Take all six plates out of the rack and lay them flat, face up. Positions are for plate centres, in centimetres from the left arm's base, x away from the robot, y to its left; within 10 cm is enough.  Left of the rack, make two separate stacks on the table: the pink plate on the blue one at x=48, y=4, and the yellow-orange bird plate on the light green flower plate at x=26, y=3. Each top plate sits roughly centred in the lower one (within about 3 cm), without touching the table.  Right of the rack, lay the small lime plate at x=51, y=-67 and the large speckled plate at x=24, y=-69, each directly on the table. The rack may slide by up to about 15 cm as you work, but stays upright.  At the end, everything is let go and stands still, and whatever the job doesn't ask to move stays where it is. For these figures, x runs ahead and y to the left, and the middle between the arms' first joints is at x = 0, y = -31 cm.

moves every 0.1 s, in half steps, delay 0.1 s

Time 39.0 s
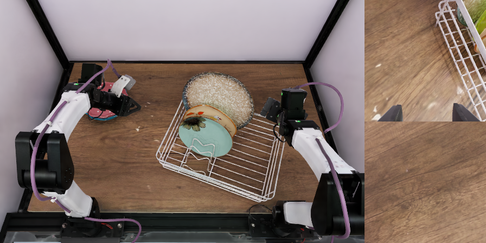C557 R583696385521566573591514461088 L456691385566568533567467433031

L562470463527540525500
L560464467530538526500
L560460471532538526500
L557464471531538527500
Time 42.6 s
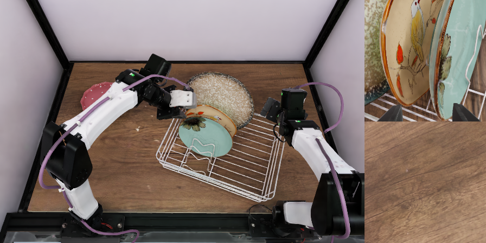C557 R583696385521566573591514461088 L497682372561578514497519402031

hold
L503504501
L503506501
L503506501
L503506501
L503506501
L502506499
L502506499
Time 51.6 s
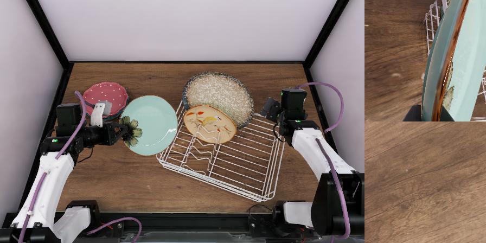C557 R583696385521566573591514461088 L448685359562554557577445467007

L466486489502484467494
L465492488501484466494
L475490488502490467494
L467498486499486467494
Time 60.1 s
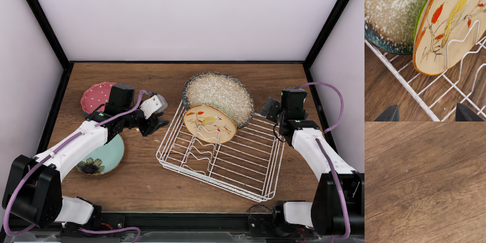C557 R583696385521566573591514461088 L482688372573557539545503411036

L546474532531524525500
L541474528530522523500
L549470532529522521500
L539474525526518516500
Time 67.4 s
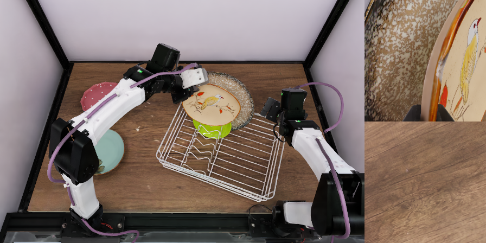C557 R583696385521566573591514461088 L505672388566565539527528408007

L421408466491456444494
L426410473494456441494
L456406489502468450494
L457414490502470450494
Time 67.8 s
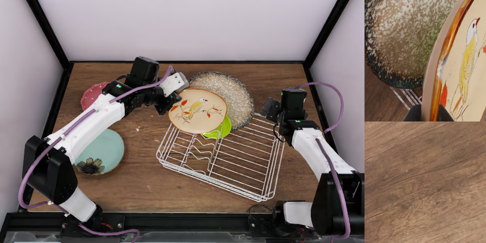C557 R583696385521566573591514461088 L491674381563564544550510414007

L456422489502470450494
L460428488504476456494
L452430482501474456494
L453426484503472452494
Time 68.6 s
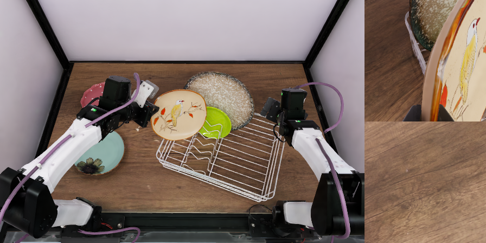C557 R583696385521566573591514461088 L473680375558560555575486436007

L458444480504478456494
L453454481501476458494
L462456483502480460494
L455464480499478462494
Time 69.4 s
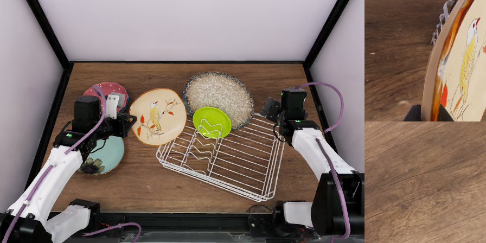C557 R583696385521566573591514461088 L454683367554554564584459464007

L459486475496482469494
L452492472493480468494
L453498469490480468494
L462494473491486470494
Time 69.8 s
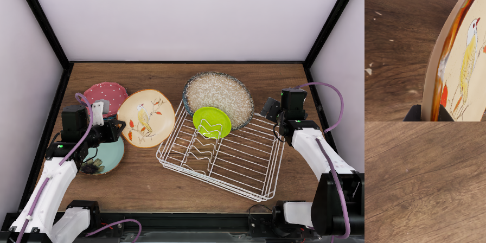C557 R583696385521566573591514461088 L443688363548554569583447483007

L460498469491484470494
L464498469492484467494
L475488471499490467494
L471490471498486465494
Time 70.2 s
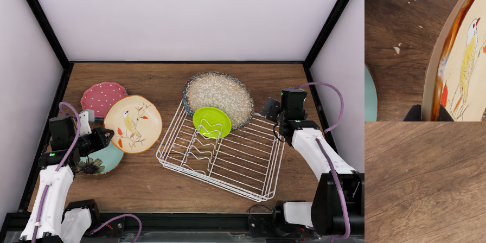C557 R583696385521566573591514461088 L434694359542558570580440502007

L471492471497488463494
L480488475500492464494
L475496474498490465494
L478504471498490465494
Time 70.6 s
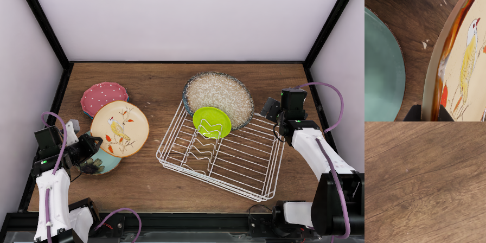C557 R583696385521566573591514461088 L424699355536560571572434520007

L489500476501496466494
L480508475498492465494
L481510476500492464494
L489502481504496466494
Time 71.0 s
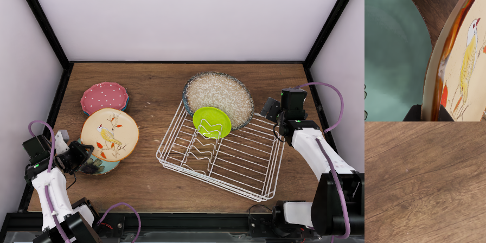C557 R583696385521566573591514461088 L416705350532564570561430536007

L485510481502490464494
L486514483502490464494
L495506489507492464494
L492516491505488465494
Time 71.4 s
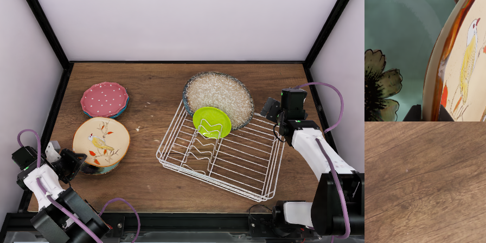C557 R583696385521566573591514461088 L408713346529568567549429551007

L501514497509488467494
L498516501507486468494
L503500508514490474494
L503494515517492479494
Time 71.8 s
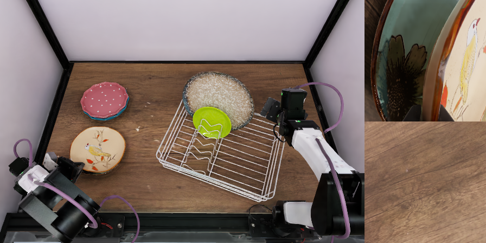C557 R583696385521566573591514461088 L405721342530570564537429560007

L506494515516494482494
L507498514515494480494
L512496514515494480494
L511496512515494483494
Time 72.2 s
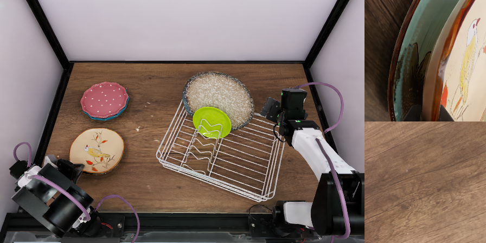C557 R583696385521566573591514461088 L404724342530569565533428561007

L510498510512494485494
L508500509510496486494
L507504507508498487494
L508506504508498490494
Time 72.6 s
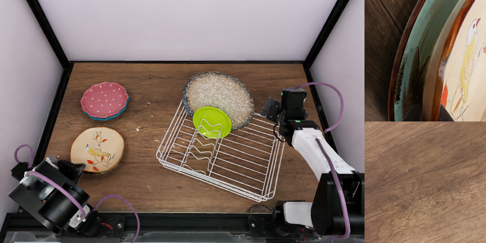C557 R583696385521566573591514461088 L405725343531567568530425560007

L508504502506498491494
L509502499504498492494
L506500498503498493494
L506498498503498493494
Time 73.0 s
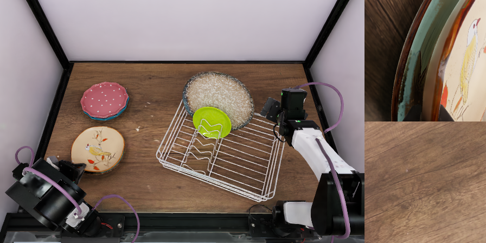C557 R583696385521566573591514461088 L405726344532565569529424558007

L508498497503498493494
L506498498502498492494
L506498498502498492494
L506496498501500494494
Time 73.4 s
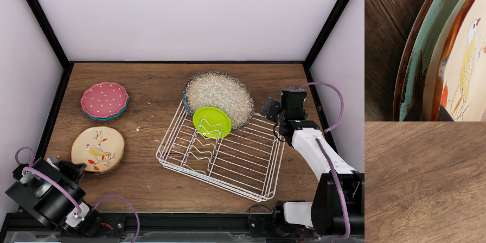C557 R583696385521566573591514461088 L405727344532564570528423558007

L506496498
L504494499
L504496499
L506496501
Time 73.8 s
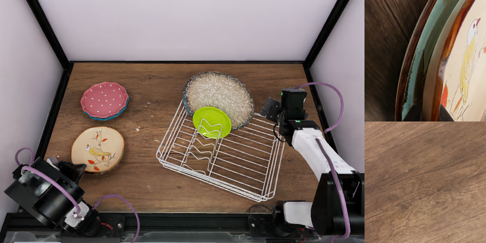C557 R583696385521566573591514461088 L405727344532564570526423558007

L506494501
L506494501
L507492503502502499524
L506490505502500499524
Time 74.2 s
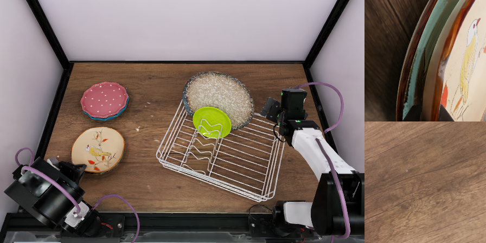C557 R583696385521566573591514461088 L405727343533564570526423559008

L505486507502500499521
L499494503
L494486492
L489476481
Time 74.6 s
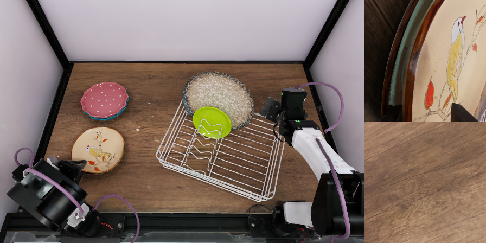C557 R583696385521566573591514461088 L406725344533562571525421556029

L481462469
L474452462
L477436467499504506500
L490428471499508503500
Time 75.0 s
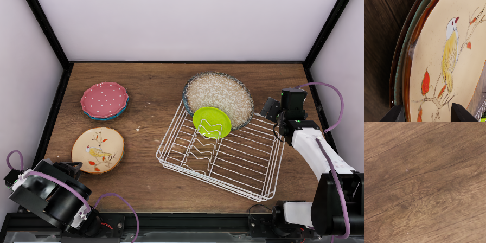C557 R583696385521566573591514461088 L401719340530562572524422558029

L512406489498508501500
L526388506496508498500
L538368520496506498540
L541358528494502492540
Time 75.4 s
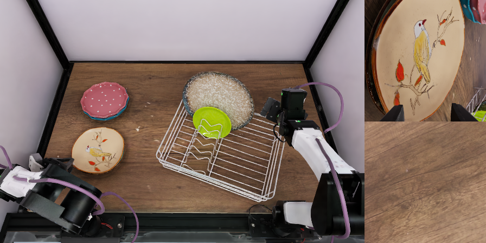C557 R583696385521566573591514461088 L401706340530562572530422555036

L539372525491496487540
L533390521489492483520
L521434510487490485514
L511470502488490486500
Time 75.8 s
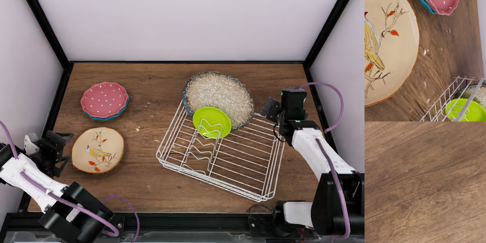C557 R583696385521566573591514461088 L406686344533561572532421553085

L502494496489492491500
L498500497491494494500
L496500498492496498500
L496500501493496500500
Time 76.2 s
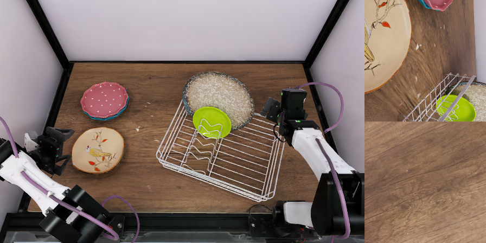C557 R583696385521566573591514461088 L408684344534561571527421555087

L493500500494496502500
L493502500495498503500
L493504500
L494504499
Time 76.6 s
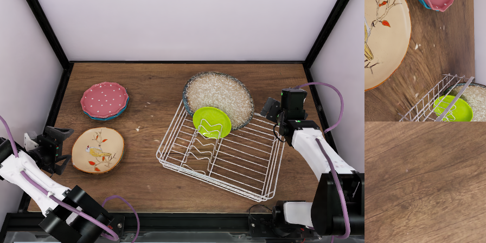C557 R583696385521566573591514461088 L408683344534562571525422557087

L496504501
L496502501
hold
hold
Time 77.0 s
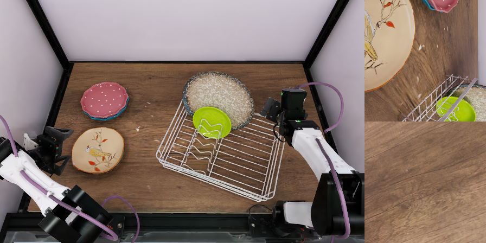C557 R583696385521566573591514461088 L407684344533564570525423558087

hold
hold
R502496472490498500460
R504494442480496499460
R505490415470494499471
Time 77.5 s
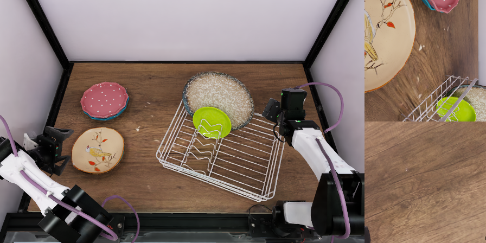C557 R583696384521567571591513461063 L407684344533564570525423558087

R503484398466490499500
R504486396461490500500
R505506390452488501500
R503524391447486500500
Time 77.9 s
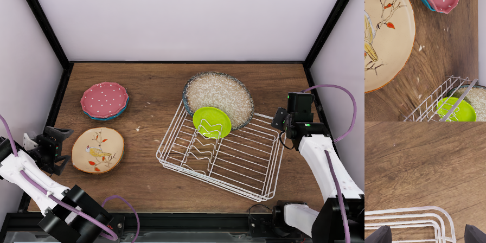C557 R584692372520575564592508462047 L407684344533564570526423558087

R501528410452488501500
R498540441465490502500
R497542471479492502500
R500544490489494502500
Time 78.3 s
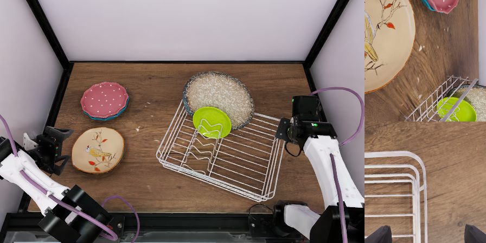C557 R585696362518585549593501464047 L407684344533564570526423558087

R501550494489496502500
R500548500492496503500
R499536506
R499530506
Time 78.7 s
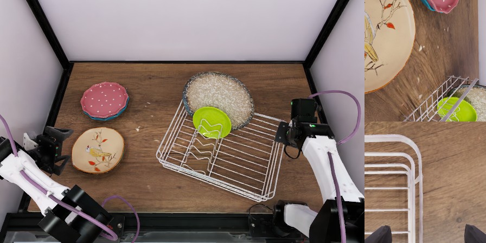C557 R585701361517587546594499465047 L407684344533564570526423558087

R501530504
R501530504
R501532504
R499526503
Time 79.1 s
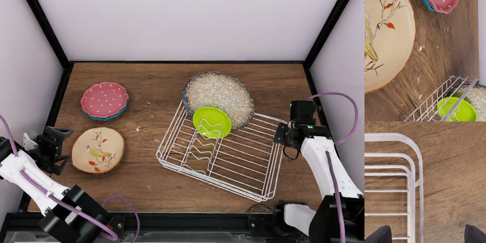C557 R586704362517587546594500466047 L407684344533564570526423558087

R498520501
R497514499
R499512498
R498512497
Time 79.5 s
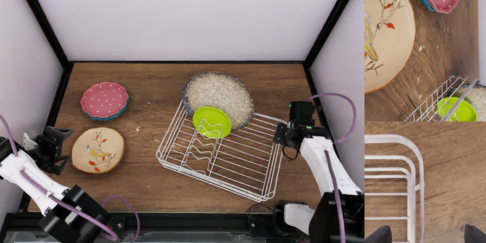C557 R586705362517587547594500466047 L407684344533564570526423558087

R498514497
R498512497
R499510496
R501504497
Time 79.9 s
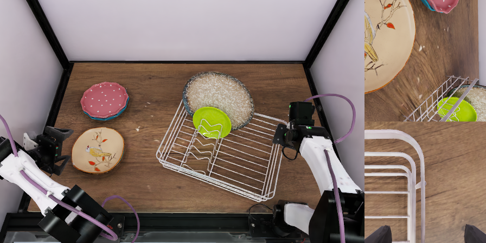C557 R585706362516587546594500466047 L407684344533564570526423558087

hold
hold
hold
R500498500499502498460
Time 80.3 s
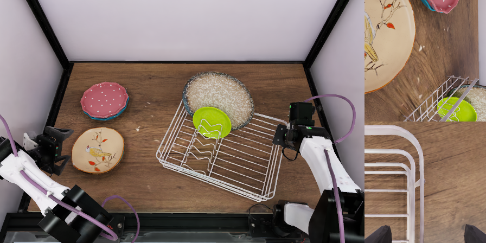C557 R586707362516588546594500467047 L407684344533564570526423558087

R500498500499502498460
R500498500499502498467
R506498498499504498495
R506498498
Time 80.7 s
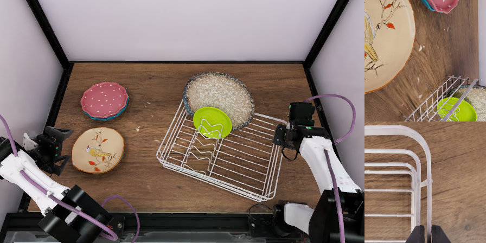C557 R585707362515588546594501467004 L407684344533564570526423558087

R506498498
R504498499
R497498502
R490498507499500496497
R476498514
R461498521
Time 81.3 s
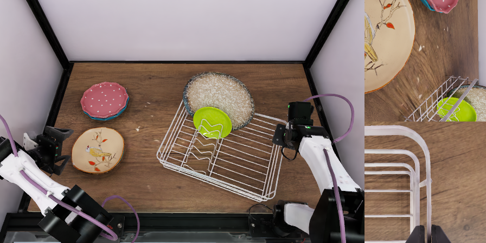C557 R585707362517588545594500466003 L407684344533563570526423558087

R450498529501496502498
R444498531501494504498
R442498532502494506498
R439498532502494506497
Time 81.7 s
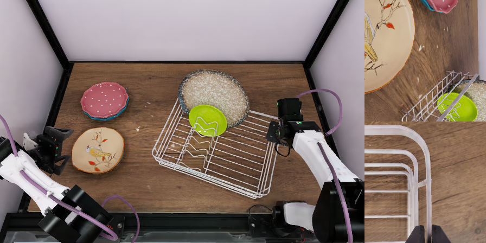C557 R579707366519587545594496467004 L407684344533563570526423558087

R437498531502494506497
R434498531503492508498
R434498531501492509497
R434500531501492509497
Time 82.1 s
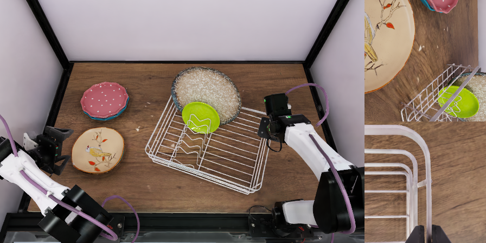C557 R574707369520587545594495468004 L407684344533563570526423558087

R434498531501492509497
R436500527502492511497
R443498522502492511497
R449498518502492511497
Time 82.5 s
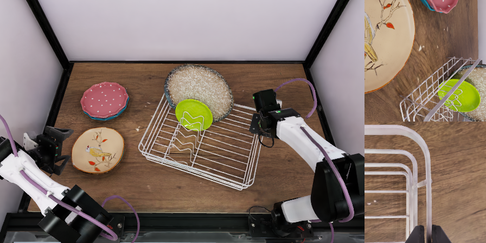C557 R568707373519587545595495469004 L407684344533563570526423558087

R454500517501492509497
R454500517501492509497
R457500515501492509497
R457498512501492509497
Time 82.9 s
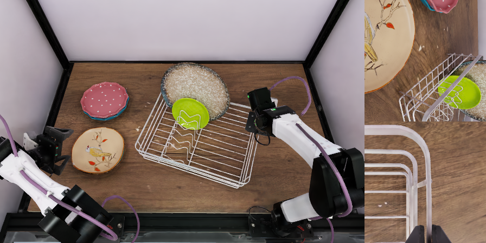C557 R565707375519587545595495469004 L407684344533563570526423558087

R457498512501492509497
R459500511500492510497
R463500510500492510497
R468500507500492510497
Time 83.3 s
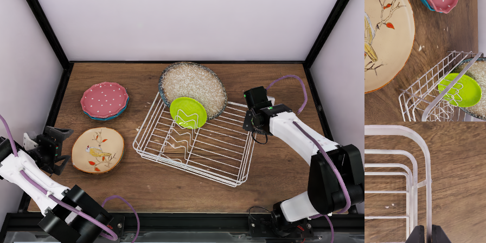C557 R563707376519587546595495470004 L407684344533563570526423558087

R472500505500492510497
R471500503500492510497
R472500505500492510497
R472500505501492509497
R475498502501494509497
R479498502501494509497
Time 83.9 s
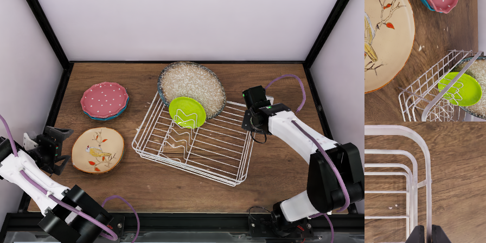C557 R562707377519587546595495470004 L407684344533563570526423558087

R482498502500494507497
R485498503500494507497
R487498502499494506497
R488498501501496504497
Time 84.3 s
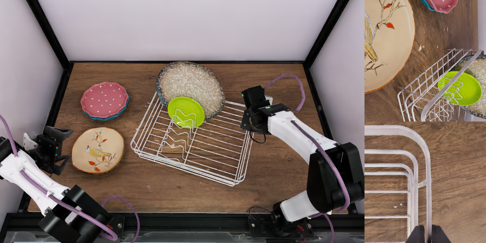C557 R561707377517587546595497470004 L407684344533563570526423558087

R493498500
R494498499
hold
hold
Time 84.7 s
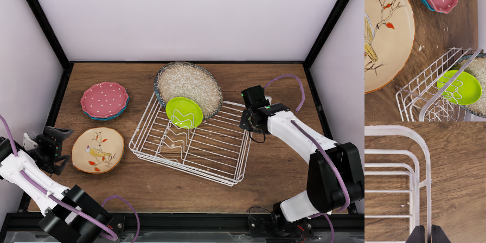C557 R559707377514587546596499472003 L407684344533563570526423558087

R503500498
R503500498
R505500497
R505500497
R505500497
R503500498
R503500498
R503498498499500498534
R503498498499500498534
R506494498501502497528
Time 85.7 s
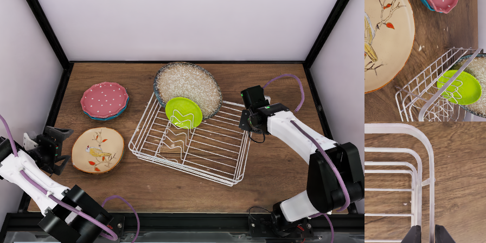C557 R557707377512588546597500475021 L407683344533563570526423558087

R523490501502510496500
R527468504502512496500
R527446504502512496500
R521430505505504494500
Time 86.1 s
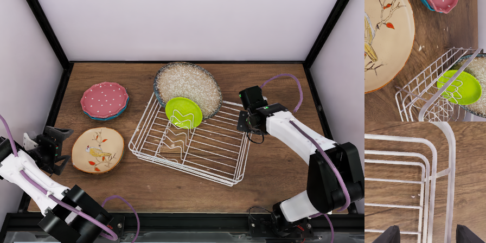C557 R556706376510589545598500478036 L407683344533563570526423558087

R518428505509496492500
R507436500509484489500
R494442499510474486500
R473450506512468485500
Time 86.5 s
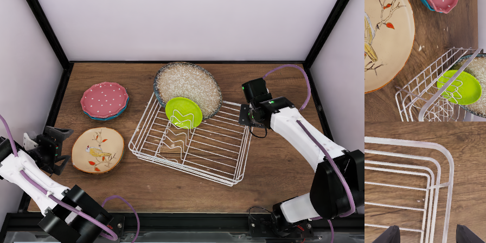C557 R555696377507586550599500486036 L407683344533563570526423558087

R459458511513464484500
R451470517516462484500
R447478522516462484500
R441482531520462486500
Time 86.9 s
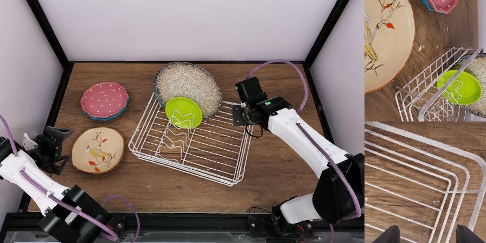C557 R546692377500584554599494510036 L407683344533563570526423558087

R435484537521462488500
R430490540522462490500
R428494544520462491500
R427494545520462491500
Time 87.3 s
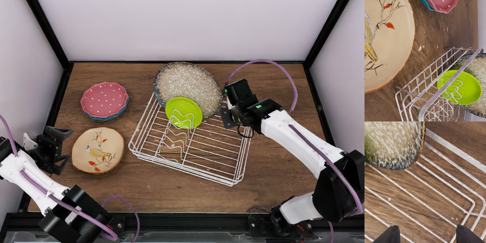C557 R534691377490581558593487534036 L407683344533563570526423558087

R425494546522462493500
R428492547523466494500
R437492546521470495500
R447492543519476496500
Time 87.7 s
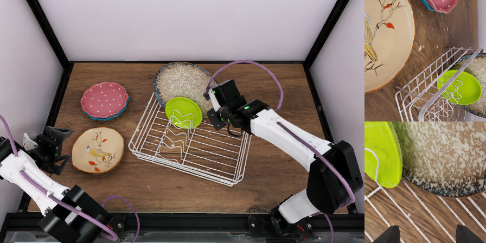C557 R523693380480579558582481554036 L407683344533563570526423558087

R468488539516488499500
R476490536514492500500
R479492533513494501500
R480496535513496501500
